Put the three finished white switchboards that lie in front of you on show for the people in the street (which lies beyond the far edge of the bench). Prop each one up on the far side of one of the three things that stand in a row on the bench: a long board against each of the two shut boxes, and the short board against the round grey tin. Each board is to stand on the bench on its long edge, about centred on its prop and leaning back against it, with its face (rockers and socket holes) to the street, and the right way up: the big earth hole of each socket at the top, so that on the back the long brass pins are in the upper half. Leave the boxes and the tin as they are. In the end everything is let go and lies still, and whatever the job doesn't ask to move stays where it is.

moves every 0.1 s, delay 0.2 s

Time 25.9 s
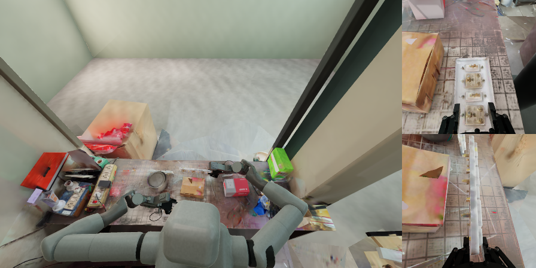C550 R509759376431568524510476597018e606698298 L463763316579561499499499400044e362684261

hold
R501502496 L500506499
R502505492 L499512498501500500500
R505510489500500500490 L499516498
R506514489501500500490 L500517499
R505514491502500500490 L500514499
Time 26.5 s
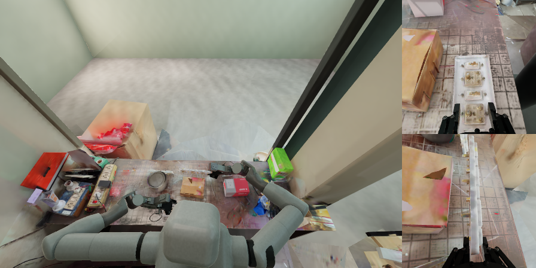C550 R509760373430567524510475596018e607698297 L463766315579561499500499400044e362684263

R503513493503500500490 L500510499
R502510495 L500506500
R502508496502500499490 L500504500
R502504499 L500502500501500500478
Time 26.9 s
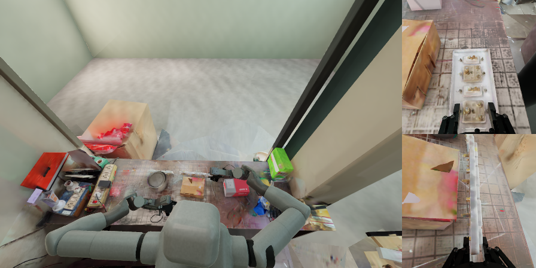C550 R509764371430566527510472595018e609699294 L463771315579561499500499400044e362685265

R502503498 L499502500501500501478
R502502499 L499502499500500501486
R502502500 L499502499500500501489
R502502500 L499502499500500501489
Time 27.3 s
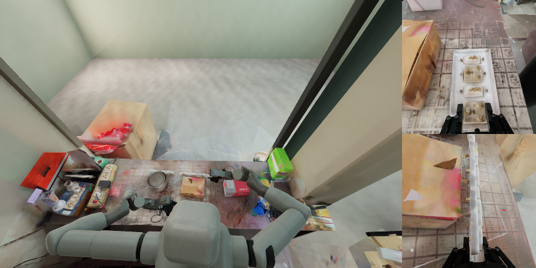C550 R509765371430566528509470595018e609700294 L463771316579561500500500400034e362685266

R502502500 L499502499500500501489
hold
L499502499
L499502499
L499502500
L499502500
L499502499
L498502499
L498502500
R500501500500500500522 L499495500
R500502500500500500522 L499489500
R501501499500500500517 L504475506509505499490
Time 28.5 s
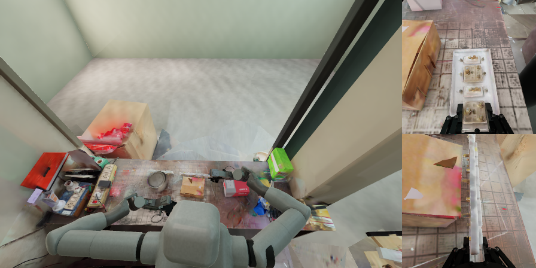C550 R510765371430566528509470595019e609700294 L463771315579561500500500400034e362685265

L510463513517510497490
R508494497 L518458524521512496490
R514487494 L524459532523512497490
R518482494 L530461539524512497490
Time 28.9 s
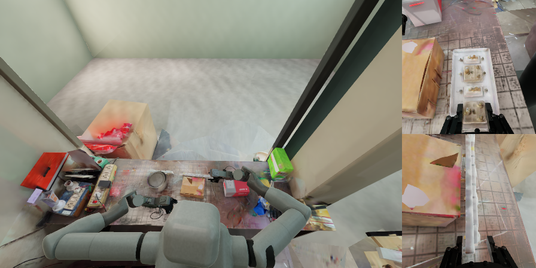C550 R511765370430566528509470595038e610699293 L465762318580560501491513401034e362684264

R517481495 L533462541524511496490
R524474495496502501500 L535467544524510496490
R532466496491505501500 L536470544523510496490
R538460501489507501500 L537474545523509497490
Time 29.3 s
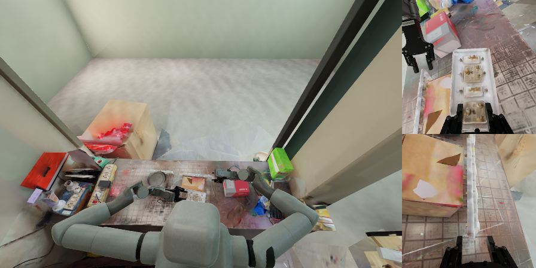C550 R517759367430566526510472596038e614696287 L477748333583555507478544413034e363686275

R537458502488507501500 L537476546523508497490e517514544
R538457505486507501500 L538478545523508497490e520516543
R537455505485508501500 L539481545522507496490
R533458504483509501500 L540485544523506497490
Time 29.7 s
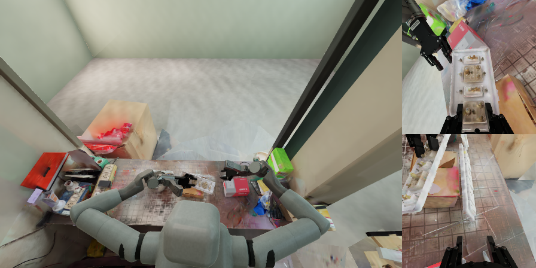C550 R532745364430569519518491598038e617690281 L492739350587548514471570435034e370690293

R528461502481509501500e498494506 L539487544524506498490
R516475502484507501500e496497510 L531490533521505498490
R504486502487505501500 L523492525517504498490
R497498499490503501500 L513496513511503499490
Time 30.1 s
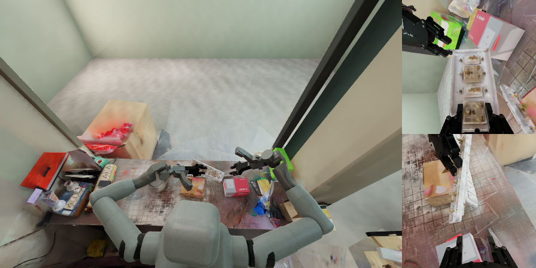C550 R544730364431572508529517594038e617686281 L507735367590539521470588464034e380694308

R493503500494502500500 L506496506508502499490e505508503
R495504499496501500500 L502496501504501499490e501506499
R498502499 L502496500
L502495500
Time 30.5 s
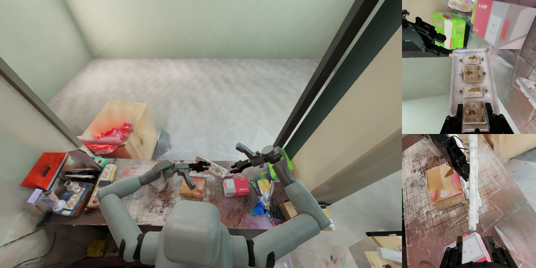C550 R544729364430571503533529590038e616686285 L512735372591535523470593479034e385697312

L502495500
L501495500
L501497500
L500498500
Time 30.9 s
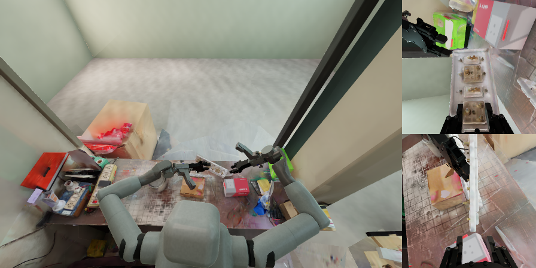C550 R544729364430571503533530589038e616686285 L512734372591534523470593480034e385697312

hold
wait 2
R493507501
R486515501
R481519500
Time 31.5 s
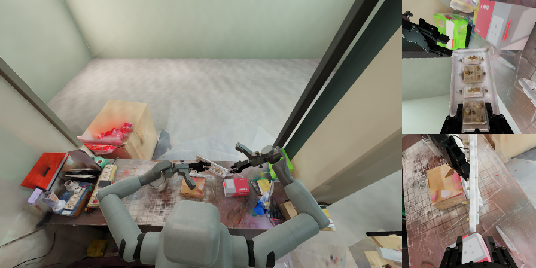C550 R543730364430571503534530589038e615687286 L512734372591534523471593480034e385697312

R480520498
R483516498
R487513498
R492508500
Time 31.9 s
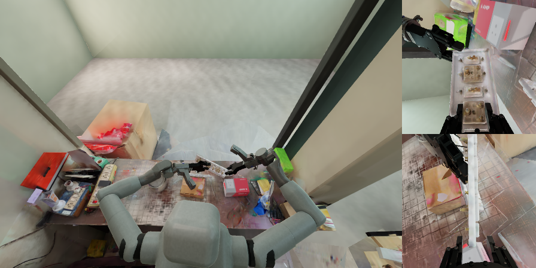C550 R536737364430571502534530589038e614689288 L512734372591534523471593480034e385697312

R495505500
R497502500500500500470
R499500500500500500470
R499500500500500499481
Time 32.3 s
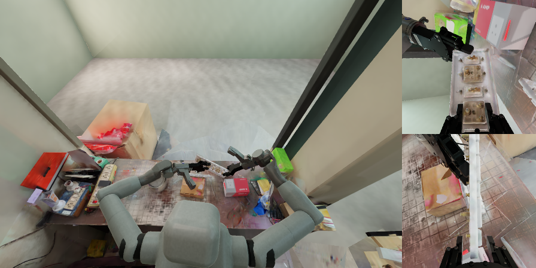C550 R534739364430571502533531589033e614690289 L512734372591534523471593480034e385697312

R500500500500500499492
R500500500501500500492
R500500500501500500492
hold
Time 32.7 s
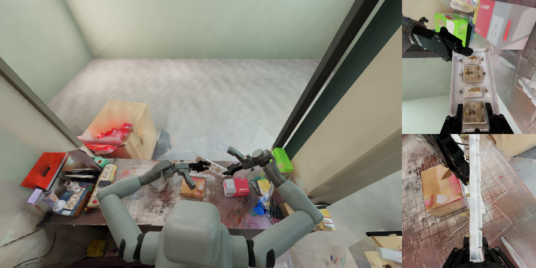C550 R534739364430571502533530589018e614690289 L512734372591534523471593480034e385697312

hold
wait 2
L501500500500500500514
L501500500500500500510
L500500500500500500507
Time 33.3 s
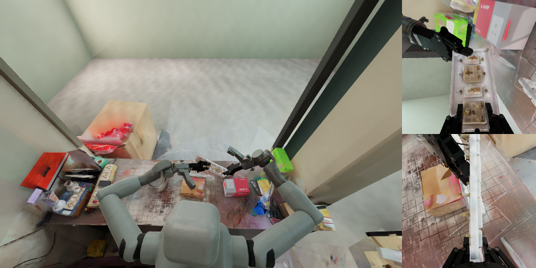C550 R534739364430571502534530589018e614690289 L512734372591534523471593480036e385697312

L499502499
L500502499
hold
L496500499
L493499498
L489497496
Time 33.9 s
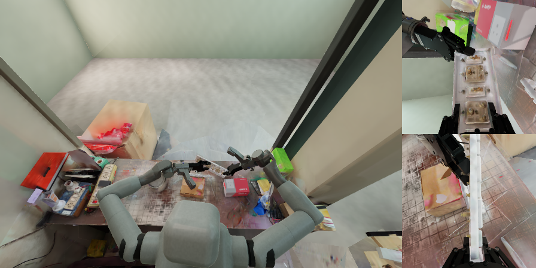C550 R534740364430572502534530589018e614690289 L512733372591533523471594480043e384697312

L486495495
R524505508509496496490 L478492493
R547510516518492492490 L472489492
R562514520519491490490 L471489493
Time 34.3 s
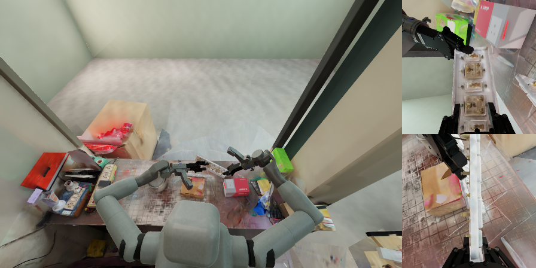C550 R536740365431573504531524592018e614690288 L506731371591533523471593480043e380696308

R563515519517490490490 L474490494
R563519519516488490490 L485494496
R562523517515487490490 L495497498
R550528511513488491490
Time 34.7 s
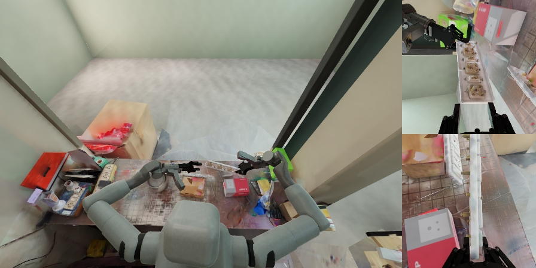C550 R561746372442580514516494599018e616689283 L496728369591534524471593480043e375693302

R538531505511489492490
R520526501507492495490
R509521498503495497490
R502512498
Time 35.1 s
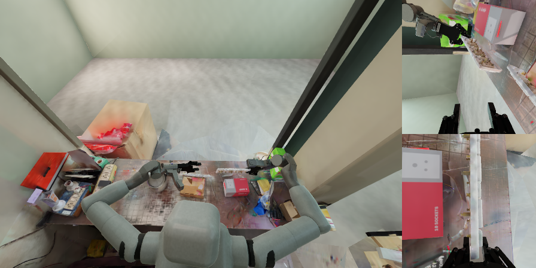C550 R576755375448583518499478597018e617690282 L496728368591534523471593480043e374693301

R500506499
hold
hold
hold
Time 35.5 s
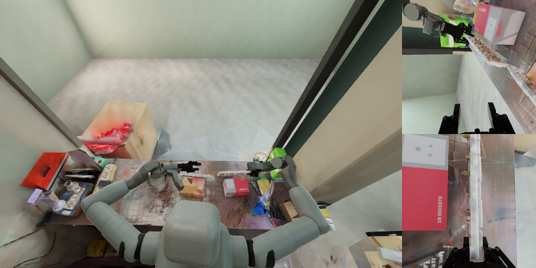C550 R578759374449584518495476597018e617690282 L496728368591534523471593480043e374693301

R500503496
R501505492
R502509489500499501490
R502512489
R501512491502500501490
R500511494503500500490
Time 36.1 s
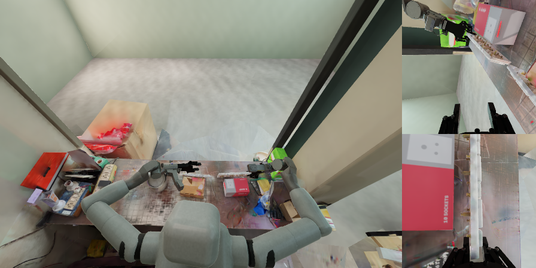C550 R578761372448584518495475597018e618691280 L496728368591534523471593480043e374693301

R501508495503500500490
R500505496503499500490
R501503497
R500502498
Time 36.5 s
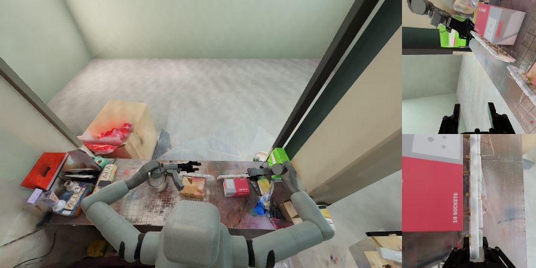C550 R578765370448582522495471596018e619691277 L496728368591534523471593480043e374693301

hold
hold
R500501499500500500522
R500501499500500500522
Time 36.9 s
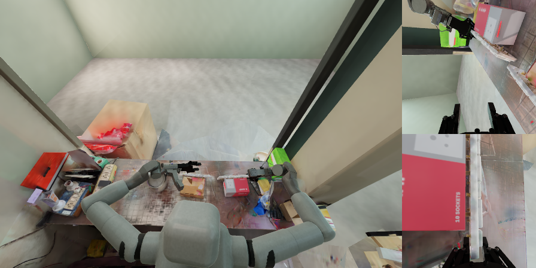C550 R578765370448582523494470595018e619691276 L496728368591534523471593480043e374693301

R500501499500500500517
R501500500
hold
hold
